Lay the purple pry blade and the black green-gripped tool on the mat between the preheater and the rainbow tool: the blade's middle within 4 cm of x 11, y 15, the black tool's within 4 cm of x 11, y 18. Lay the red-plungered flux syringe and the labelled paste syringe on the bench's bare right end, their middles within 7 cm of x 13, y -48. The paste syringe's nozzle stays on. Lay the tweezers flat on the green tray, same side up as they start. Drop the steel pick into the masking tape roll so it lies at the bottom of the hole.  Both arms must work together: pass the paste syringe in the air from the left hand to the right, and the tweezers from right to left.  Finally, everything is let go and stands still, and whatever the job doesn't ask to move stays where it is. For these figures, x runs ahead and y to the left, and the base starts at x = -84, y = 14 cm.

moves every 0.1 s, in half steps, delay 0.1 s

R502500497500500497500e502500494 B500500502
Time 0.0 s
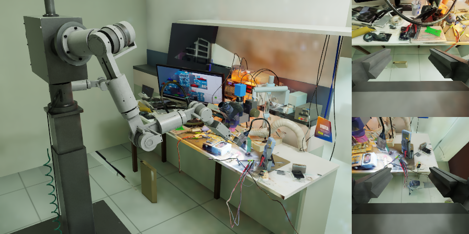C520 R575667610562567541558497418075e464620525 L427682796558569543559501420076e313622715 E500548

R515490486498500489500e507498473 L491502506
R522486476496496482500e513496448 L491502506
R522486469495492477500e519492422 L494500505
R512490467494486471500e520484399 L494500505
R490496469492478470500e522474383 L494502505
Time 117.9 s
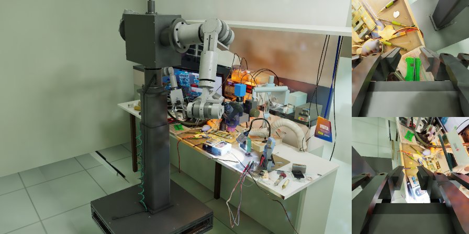C520 R537672699497571570583462542029e521607564 L510698782520594473404514478040e477556853 E500548

B509483500
B510483500
B510482500
B510482500
B507487500
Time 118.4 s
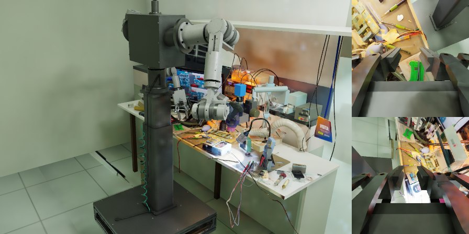C520 R542672696497571570583462542029e526607561 L515698779520594473404514478040e482556850 E500548

B505491500
B503495500
hold
hold
hold
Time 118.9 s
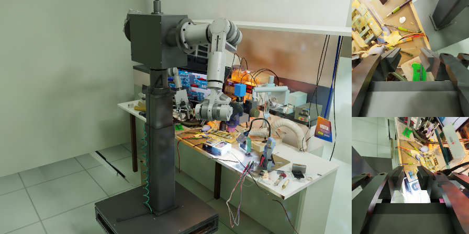C520 R544672695497571570583462542029e529607560 L518698778520594473404514478040e484557848 E500548

hold
L510500497501502498500e502504497
L539504491504504491500e507514488
L575506483507506483500e512526477
L604506472511510478500e516540465
L626502463513510475500e517552453
L636498456516506475500e517562443
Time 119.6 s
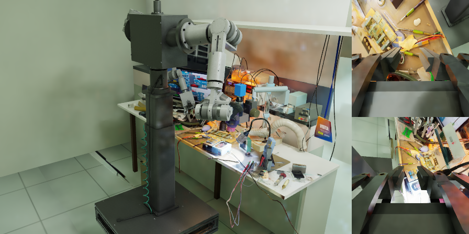C520 R544672695497571570583462542029e529607560 L536699774532592479405529486040e486563843 E500548

L633496451517502477500e512572432
L626492456517498480500e507576426
L500500500500500500500 B500500500
L500500500500500500500
L580500506515498486500
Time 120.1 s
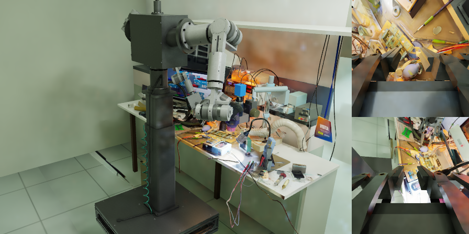C520 R544672695496571570583463542029e529607560 L551699769540590484408538490040e484576836 E500548

L595472473508500483500
L535488483502500494500
L580474479505498484500
L518488483499504494500e522486491
L530476480500508490500e522482494
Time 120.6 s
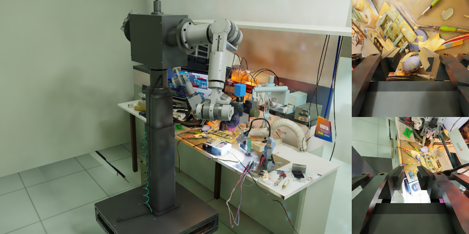C520 R544672696496571570582463543029e530607561 L553702773541591491409540488040e484577833 E500548

L517488488502508494500e514492495
L518486489501506496500
L540470473499510492500e516492492
L516490489
L512492491
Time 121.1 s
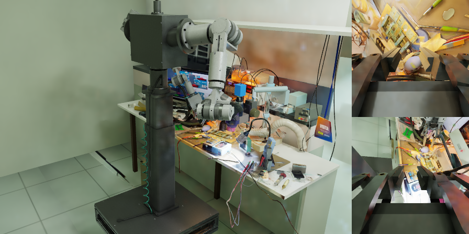C520 R544672696495571570582463543029e531607561 L554701773542590491410541489040e485576834 E500548

L512492491
L513492490
L509490492
L503492492
L499492494498506499500
L492494494494508501500
L488494496496506502500
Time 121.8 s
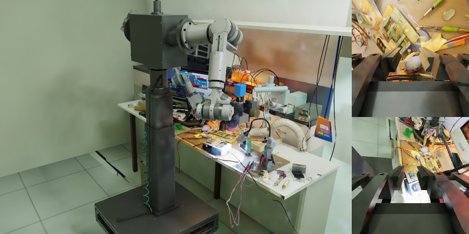C520 R544672696496571570582463543029e530607561 L554700773543590489410542490040e484575835 E500548

L487496498496504502500
L486498499
L484498501498502503500
L483500502
L483498502496500502500
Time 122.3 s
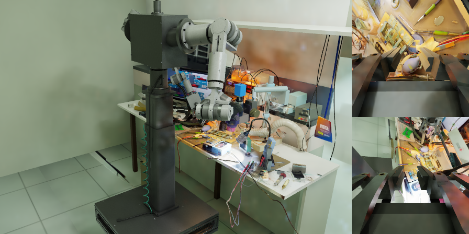C520 R544672696496571570582463542029e530607560 L550699772540590484409539491040e483574838 E500548

L482498501
L483498502498500503500
L490500503
L492500504499500502500
L486500502498500503500
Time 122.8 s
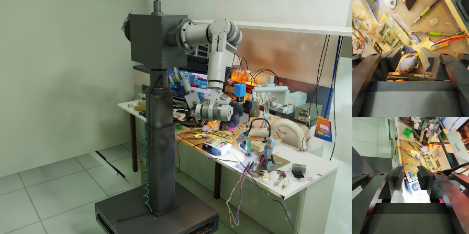C520 R544672695496571570583463542029e529607560 L546698772539590482408538490040e481573841 E500548

L489500502
L489500502499500502500
L489500502498500503500
L489500502
L493500502
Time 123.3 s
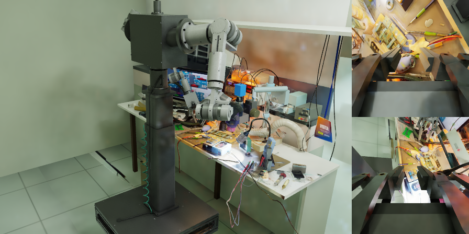C520 R544672695496571570583463542029e529607560 L543698773537591480407535489040e480572842 E500548

L493500502
L493500502499498502500
L493500500
L493500500499500502500
L494500501
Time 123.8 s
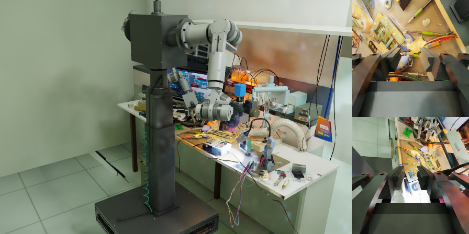C520 R544672695496571570583463542029e529607560 L541699773536591480407534489040e479572843 E500548

L494500501
L494500501499500502500
L494500501e506492502
L494500501
L494500501499500502500
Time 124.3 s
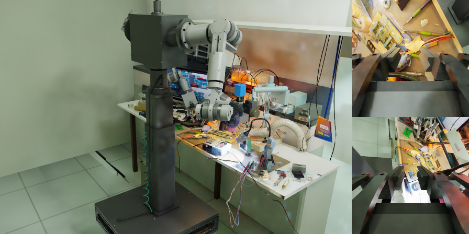C520 R544672695496571570583463542029e529607560 L539699774535591479406533488040e479571844 E500548

L494500501
L497498500
L494500501
L494500501499500502500
L494500501
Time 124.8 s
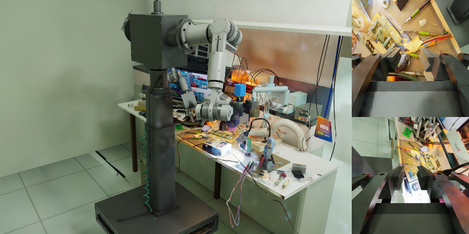C520 R544672695496571570583463542029e529607560 L538699774534592479406532487040e478571845 E500548

hold
hold
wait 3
L501494498496496502505
L503490500493492502505
L506480502487484500508
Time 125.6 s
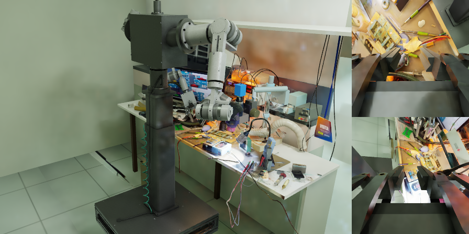C520 R544672695496571570583463542029e529607560 L537698774533592478406530485042e477570846 E500548

L506470502481476499506
L506466502480474500508
L504468501480474500506
L504466501478472499508
L503466502477472501505
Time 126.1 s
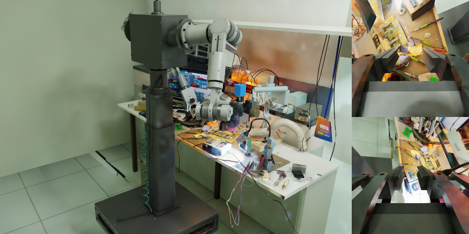C520 R544672695496571570583463542029e529607560 L539689774540587470413526459051e467571852 E500548

L508468503477474501505
L510468500478474499500
L518472496480474500500
L526474492482476501500
L532474491482476501500
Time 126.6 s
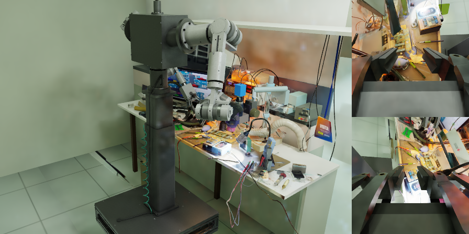C520 R544672695496571570583463542029e529607560 L543680774548580464426514434054e454575855 E500548

L534476491481476499500
L533478489483478500500
L530478490483480500500
L523482492487486501500
L512492494492492501500
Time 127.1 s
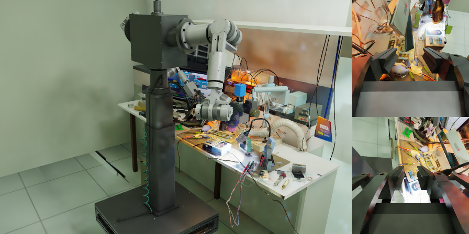C520 R544672695496571570583463542029e529607560 L552674771556573461443501418054e450581853 E500548

L507496498
hold
hold
hold
L502502497
L505502496
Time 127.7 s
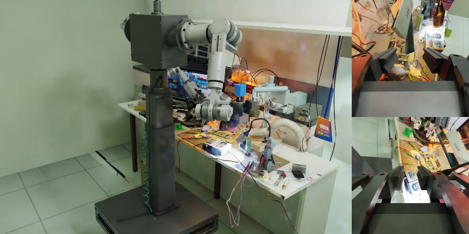C520 R544672695496571570583463542029e529607560 L553673771557573461444500417054e450582852 E500548

L504502498
L504504498
L501504498
L501502498501498498494
L504502498501498498494
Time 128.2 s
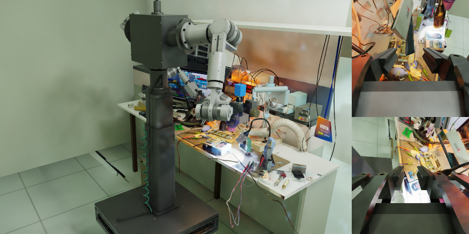C520 R544672695496571570583463542029e529607560 L554674770557572461444500417054e451582852 E500548

L502504497500500500495
L504504498
L504504498
L504504498
L502504497
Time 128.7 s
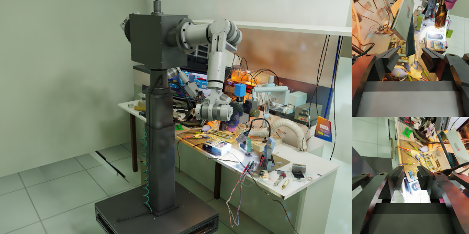C520 R544672695496571570583463542029e529607560 L555675770558572462445500417049e451584850 E500548

L502504497
L504504498
L505504496
L505502496
L502502497
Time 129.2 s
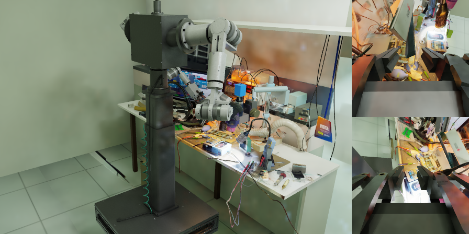C520 R544672695496571570583463542029e529607560 L556676769558572462445500417049e452585849 E500548

L501504498500500500495
L504504498500500500495
L504504498
L502504497
L502504497
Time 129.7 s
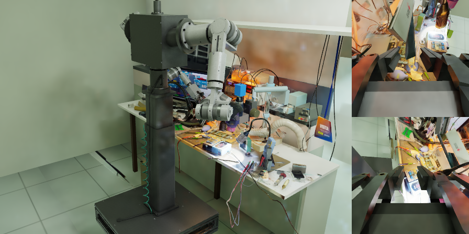C520 R544672695496571570583463542029e529607560 L557676768558572462445500416044e453585849 E500548

L504504498
L504504498
L502504497
L502504497
L504504498
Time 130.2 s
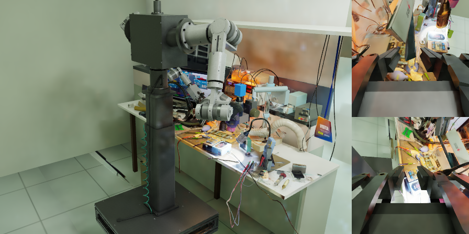C520 R544672695496571570583463542029e529607560 L558677768558572462445500416044e453586848 E500548

L504504498
L501504498
L501504498
L502504497
L502504497
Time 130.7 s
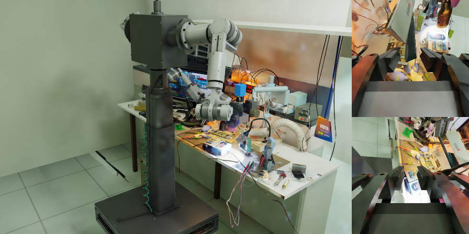C520 R544672695496571570583463542029e529607560 L559678767558572462445500416044e454587847 E500548

L504504498
L504506498
L502506497
L502504497
L504504498
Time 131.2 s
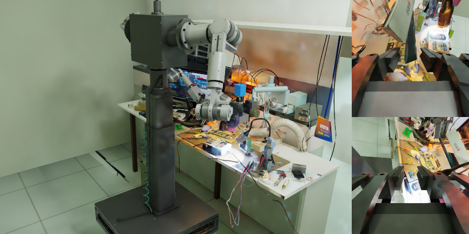C520 R544672695496571570583463542029e529607560 L560680767558572462445500416044e455587846 E500548

L504504498
L502504497
L502504497
L501504498
L503504500
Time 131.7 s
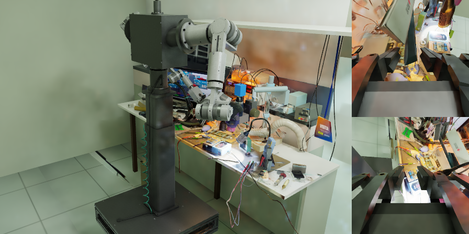C520 R544672695496571570583463542029e529607560 L561681766558572462445500416044e456588845 E500548

L504504498
L502504497
L504504498
L504504498
L501502498
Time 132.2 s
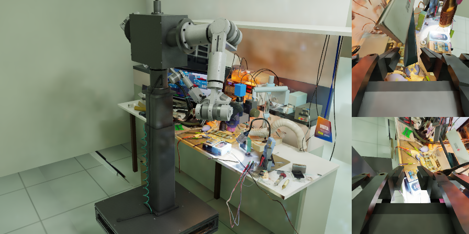C520 R544672695496571570583463542029e529607560 L562682766558572462445500416044e457589844 E500548

hold
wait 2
L500500500501500498490
L500498500501500498490
L497500500500500500481
L500500500500500500481
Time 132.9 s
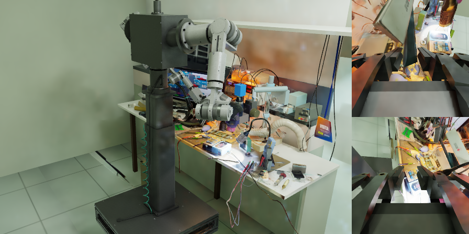C520 R544672695496571570583463542029e529607560 L562682765558572462445500416031e456589844 E500548

L500500500500500500481
L500500500500500500483
L500500500500500500490
L500500500500500500490
L500500500500500500490
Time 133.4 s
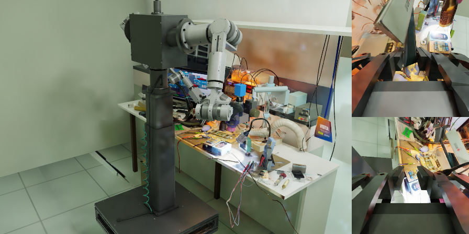C520 R544672695496571570583463542029e529607560 L562682765558572462445500416025e456589844 E500548

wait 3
L498498503
L494500505500502500490
L495500504
L495498504500504500490
L494500505
L496500505
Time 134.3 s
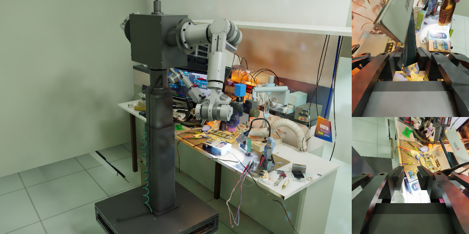C520 R544672695496571570583463542029e529607560 L561682766557572461443500418025e457588845 E500548

L495500504500502500490
L495500504500504500490
L498500503
L495500504
L495500504500504500490
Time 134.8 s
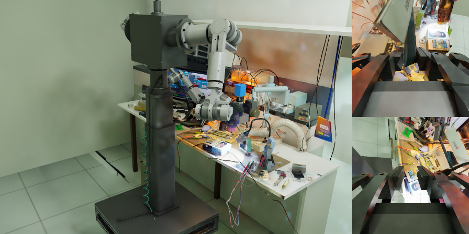C520 R544672695497571570583463542029e529607560 L560682767556572460442500419025e457586846 E500548

L495500504
L499498504
L496500505500502500490
L495500504
L498500503500502500490
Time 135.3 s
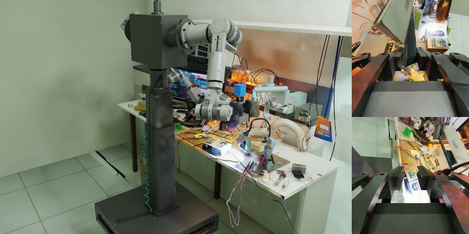C520 R544672695497571570583463542029e529607560 L558682768555572458440500420025e457584848 E500548

L499498502
hold
hold
hold
L498500503500502500490
L495502506501504498490
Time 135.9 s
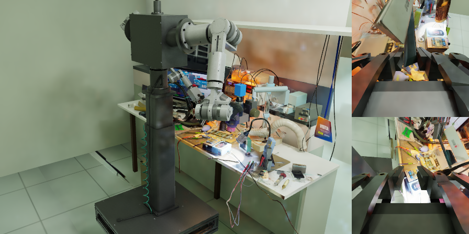C520 R544672695497571570583463542029e529607560 L558682768555572458439500421025e457584848 E500548

L496500505
L495500504500504500490
L495500504
L496500505502502501490
L496502505
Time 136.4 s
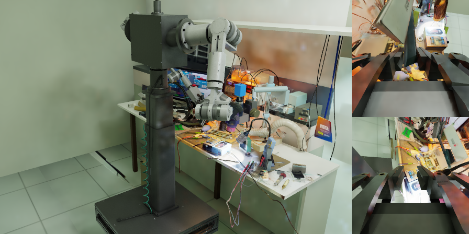C520 R544672695497571570583463542029e529607560 L557682769554572456436500423025e458582850 E500548

L499500504500502500490
L498500503
L495500504500502500490
L494500505501504498490
L495500506
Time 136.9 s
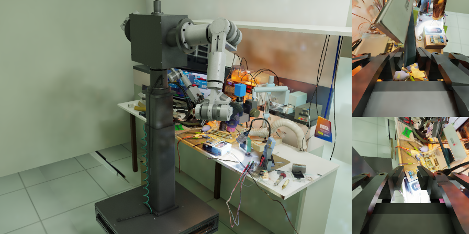C520 R544672695497571570583463542029e529607560 L556682770553572455435500424025e458580851 E500548

L498500503
L498500503500504500490
L495500504
L496498505
L496500505
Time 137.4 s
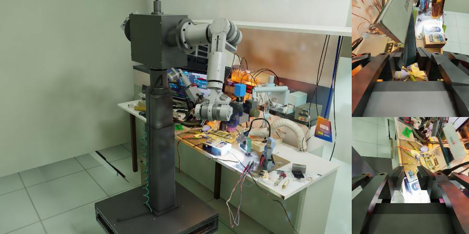C520 R544672695497571570583463542029e529607560 L555682771552572454434500425025e459578852 E500548

hold
hold
hold
hold
L500500500500502500515
L500500500500502500515
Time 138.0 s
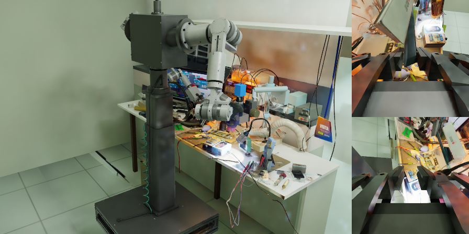C520 R544672695497571570583463542029e529607560 L555682771552572454433501426025e458578852 E500548

L500500500500500500513
hold
hold
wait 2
L500500500500500500507
L500500500500500500507
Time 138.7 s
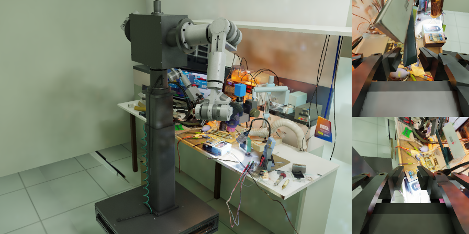C520 R544672695497571570583463542029e529607560 L554682771552572454433501426038e459578852 E500548

L500500500500500500505
hold
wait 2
L494492505
L490484510
L485478517
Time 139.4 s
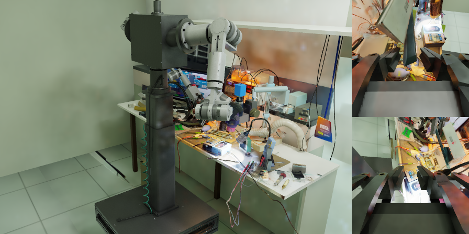C520 R544672695497571570583463542029e529607560 L554681772552572454433501426043e458577853 E500548

L481474519
L472470502503502502500
L463466483505504504500
L470476483
L479486485504502501500
